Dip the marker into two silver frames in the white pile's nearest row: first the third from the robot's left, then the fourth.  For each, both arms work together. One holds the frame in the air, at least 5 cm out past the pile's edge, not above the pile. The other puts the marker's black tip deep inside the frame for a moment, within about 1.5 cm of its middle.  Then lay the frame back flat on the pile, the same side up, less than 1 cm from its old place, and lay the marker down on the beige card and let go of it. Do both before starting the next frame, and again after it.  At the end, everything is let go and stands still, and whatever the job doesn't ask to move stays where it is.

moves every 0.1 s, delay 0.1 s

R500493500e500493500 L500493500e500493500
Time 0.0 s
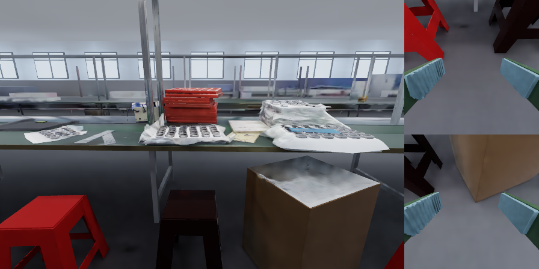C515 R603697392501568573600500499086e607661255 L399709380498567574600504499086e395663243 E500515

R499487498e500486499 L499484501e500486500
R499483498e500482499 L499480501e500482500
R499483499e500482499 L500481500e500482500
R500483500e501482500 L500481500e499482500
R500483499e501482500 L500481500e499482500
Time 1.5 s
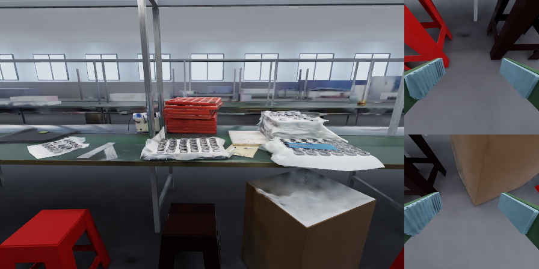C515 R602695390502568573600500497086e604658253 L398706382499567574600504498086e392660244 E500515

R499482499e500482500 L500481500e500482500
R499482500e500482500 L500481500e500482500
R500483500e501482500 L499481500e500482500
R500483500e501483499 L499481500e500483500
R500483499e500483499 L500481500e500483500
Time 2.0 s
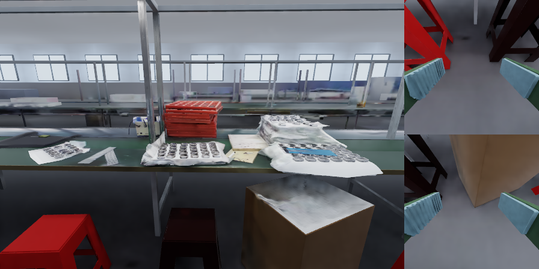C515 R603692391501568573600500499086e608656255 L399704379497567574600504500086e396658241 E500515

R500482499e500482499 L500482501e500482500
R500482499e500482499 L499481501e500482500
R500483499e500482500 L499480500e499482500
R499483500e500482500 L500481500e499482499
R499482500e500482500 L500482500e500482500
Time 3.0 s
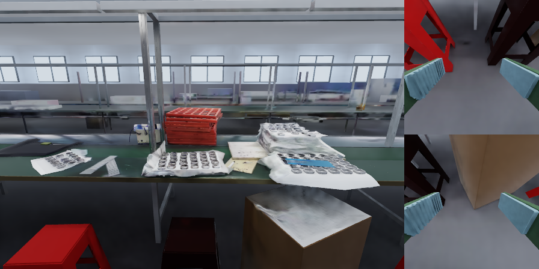C515 R600695392501568573600500499086e605659256 L396706380498567574600504500086e393660242 E500515

R500482500e501482500 L500481501e500482500
R500482499e501482500 L500481501e500482500
R499483499e500482499 L500481500e499482500
R499483500e500482500 L500481500e499482499
R500482500e500482500 L499482500e500482500
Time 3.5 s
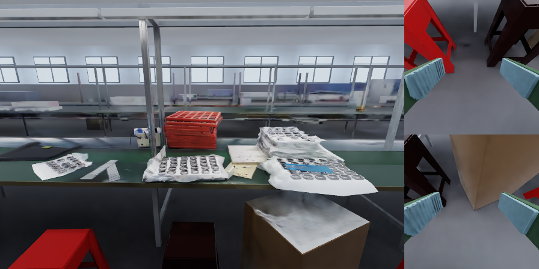C515 R601696388502568573600500497086e603660252 L397707380499567574600504498086e392662242 E500515

R500482500e500483500 L499482500e500482500
R500489500e500490500 L499488500e500489500
R500496499e500496500 L499495500e500496500
Re500499499 Le500499500
Re500499500 Le500499500
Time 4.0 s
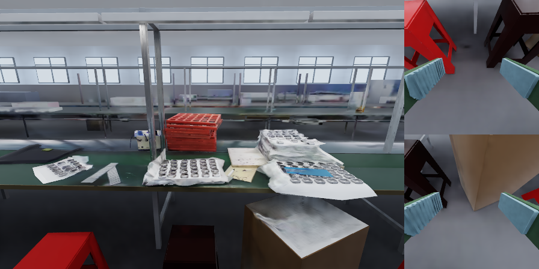C515 R599696388501568574600500499086e603661251 L396708377498567574600504499086e392663240 E500520

Re500499500 Le500499500
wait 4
E500614
E500614
E500568
E500517
hold
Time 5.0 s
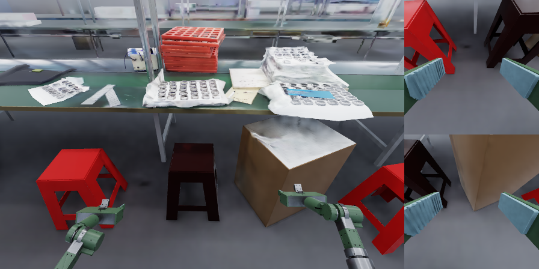C538 R606691388499568574600500501086e614655251 L403703372496567574600504502086e403657234 E500538

hold
R498496500 L505495499
R496493499 L509490498
R493484498 L518479496
R489477497 L526469493
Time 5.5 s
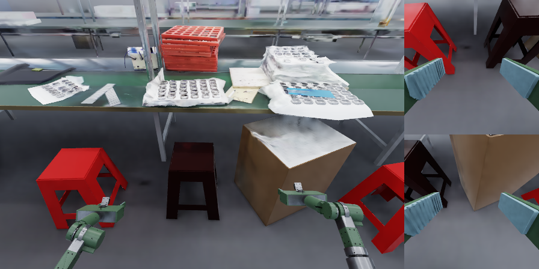C538 R605688387499568573600500501086e613655252 L406698371496567574600504502086e406657234 E500538

R485468496 L534461491499500499500
R481461495 L539456490
R479456495499500500500 L541454490
R479455494 L541454490499500499500
R479455495 L541454489
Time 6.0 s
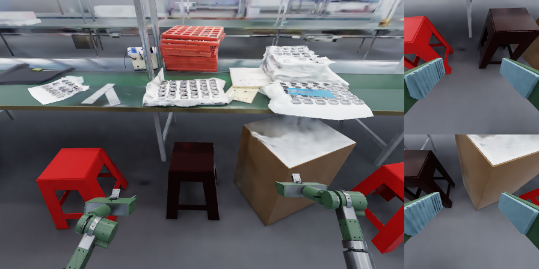C538 R596668383500569572600499501086e607655257 L427675366496568573600503502086e421657237 E500538

R479455495 L542453490
R479455495500499501500 L541453490499500499500
R478455494 L541452491e523493526
R479455495 L541452491e516492530
R479455495499500500500 L539453490500499499500
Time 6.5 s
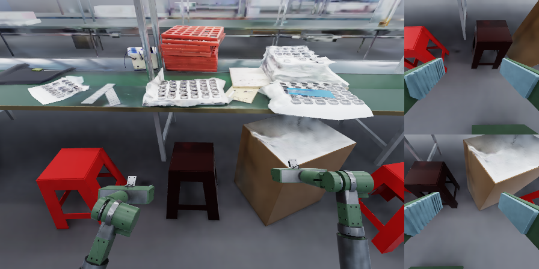C538 R585644380498570572600500502086e599651269 L449650361497569572600503502086e438654248 E500538

R478454495 L541453490
R478454495 L541453490499500499500e522483539
R480456495 L541452490e516480546
R480456495 L540450492500500500500
R482462496500499500500 L537454492
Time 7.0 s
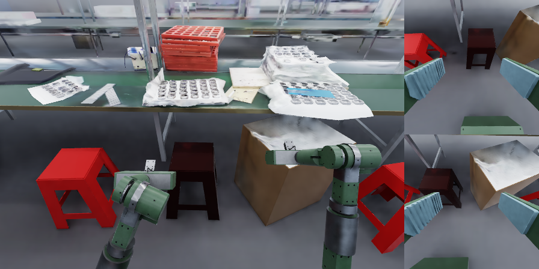C538 R574621376499571571600500502086e590643286 L470625356497570571600502503086e450645265 E500538

R485467497 L535458492e521473535
R489474497 L529466493500500498500e510476534
R491480498 L521472496
R493486499 L514481497
R496491499 L509488498
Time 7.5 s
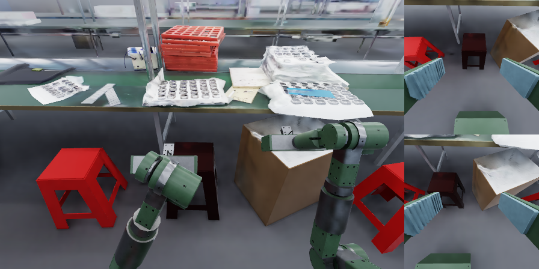C538 R568609375498571571600500503086e584635296 L484609353498570571600500502086e460634278 E500538

R498496499 L504494499e496494512
Re494498500 L501498500e495498508
Re494499499
hold
hold
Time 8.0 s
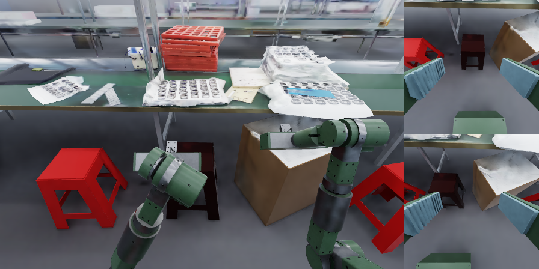C538 R567607375498571571600500503086e582634297 L485607352498571571600500503086e460632281 E500538

hold
B505500500
B510500501
B515500500
B518501500
B519501500
B519501500
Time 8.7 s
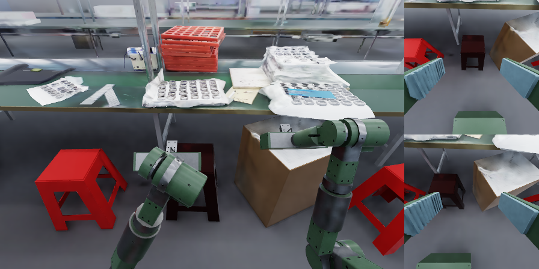C538 R565607377501571571600500500086e577634298 L482607357501571571600500499086e455632287 E500538

B519501500
B519501500
B519501500
B519502500
B519502500
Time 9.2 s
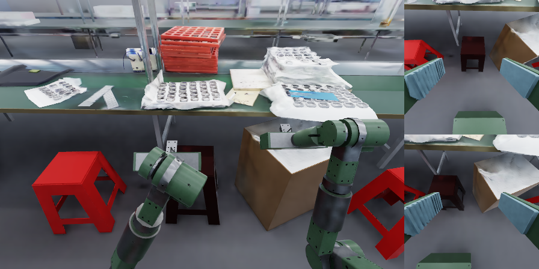C537 R563605379500571571600500501086e576632301 L481605358500571571600500501086e454630287 E500538

B519502500
B519501500
B519501500
B519501500
B519502500
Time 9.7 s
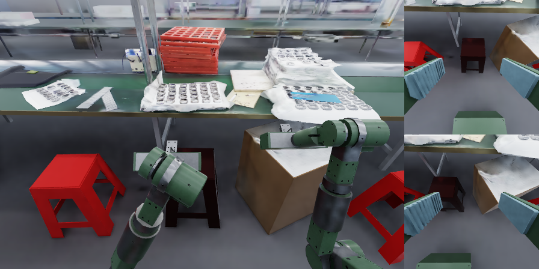C538 R561606378499571571600500501086e574633300 L478607357499571571600500501086e452631286 E500538

B519502500
B519502500
B519501500
B519501500
B519501500
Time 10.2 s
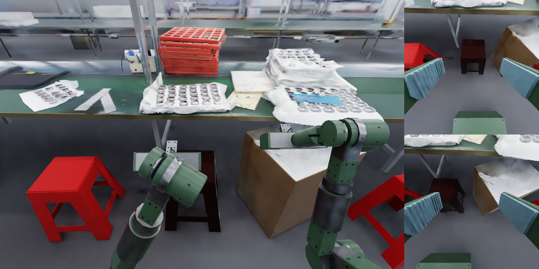C538 R561609379500571571600500501086e574636301 L479609359500571571600500501086e452634288 E500538

B519502500
B519502500
B519502500
B519501500
B519501500
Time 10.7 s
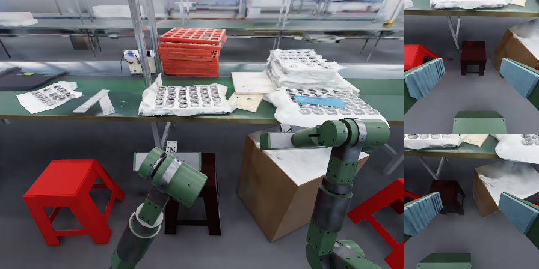C538 R561608373500571571600500500086e574635295 L478608353500571571600500500086e451633282 E500538

B519501500
B519502500
B519502500
B519502500
B519502500
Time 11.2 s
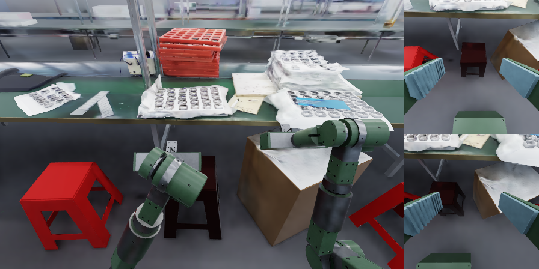C539 R561610376500571571600500501086e574636298 L478610356500571571600500500086e452634285 E500538

B519501500
B519501500
B519501500
B519501500
B519502500
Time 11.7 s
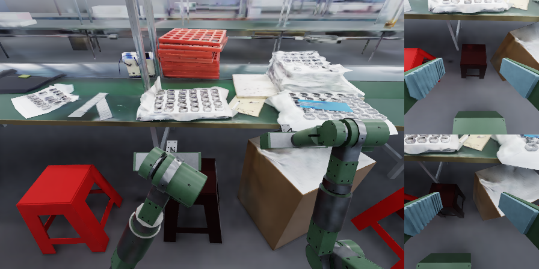C538 R564603375499571571600500502086e577630297 L482603354499571571600500501086e455628283 E500538

B519502500
B519502500
B519502500
B519501500
B519501500
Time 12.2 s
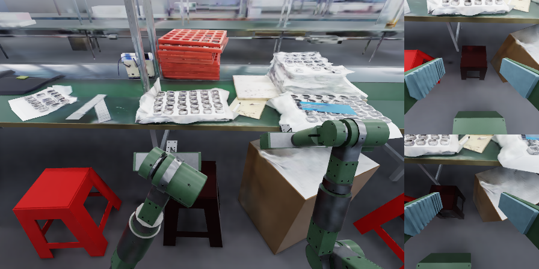C537 R565604375499571571600500501086e579630297 L483604355499571571600500501086e457628283 E500538

B519501500
B519501500
B519502500
B519502500
B519502500
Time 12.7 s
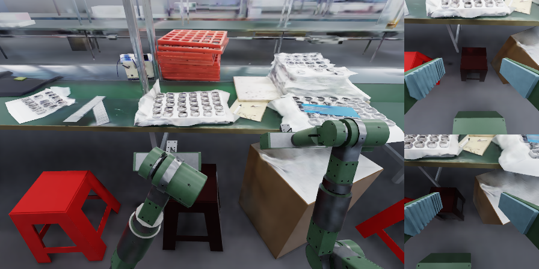C537 R564608378500571571600500501086e577635300 L481608358500571571600500501086e455633287 E500538

B519502500
B519501500
B519501501
B519501500
B519502500
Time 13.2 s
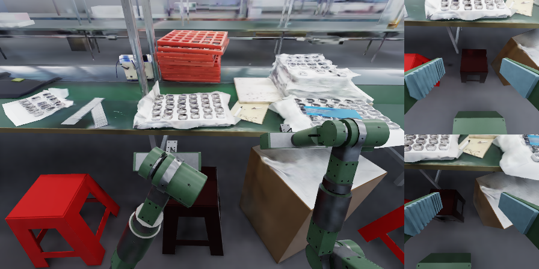C538 R562608381499571571600500501086e575634303 L480608360499571571600500501086e453632289 E500538

B519502500
B519502500
B519501500
B519501500
B519501500
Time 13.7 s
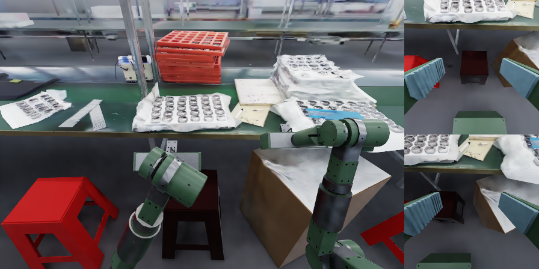C538 R563612379500571571600500501086e576638300 L480612358500571571600500501086e454637287 E500538

B519502500
B519502500
B519502500
B519501500
B519501500
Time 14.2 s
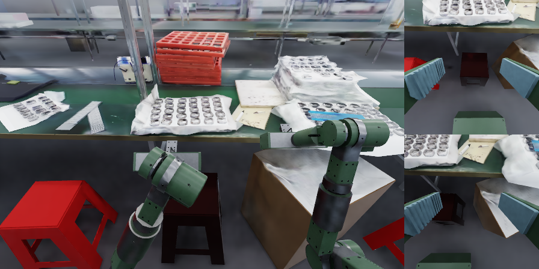C537 R562602380500571571600500501086e575629302 L480602360500571571600500501086e453627289 E500538

B519501500
B519502500
B519502500
B519502500
B519501500
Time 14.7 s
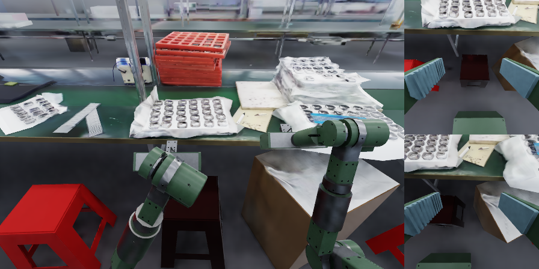C539 R563610375500571571600500500086e576636297 L481610356500571571600500499086e453635285 E500538

B519501500
B519501500
B519502500
B519502500
B519502500
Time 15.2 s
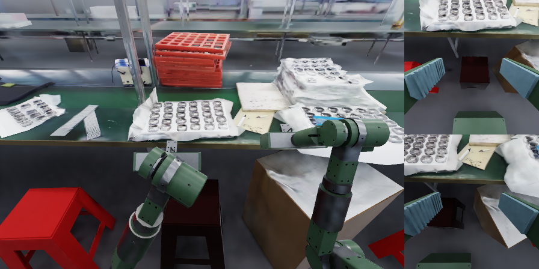C538 R560605375500571571600500501086e573631297 L477605355500571571600500500086e451629284 E500538

B519501500
B519501500
B519501500
B519502500
B519502500
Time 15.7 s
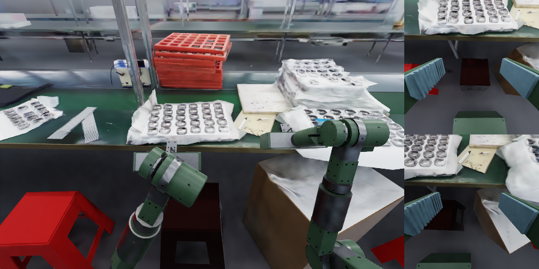C538 R564609376500571571600500501086e577635298 L482609355500571571600500501086e455633284 E500538

B519502500
B519502500
B519501500
B519501500
B519501500
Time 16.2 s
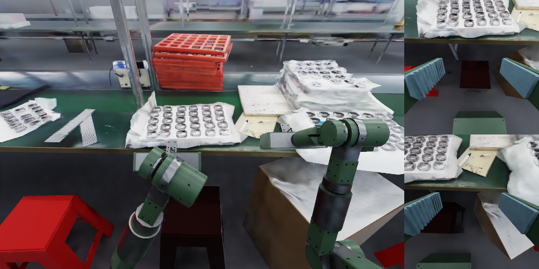C538 R561608371500571571600500500086e574635293 L479608351500571571600500500086e452633280 E500538

B519501500
B519502500
B519502500
B519502500
B519502500
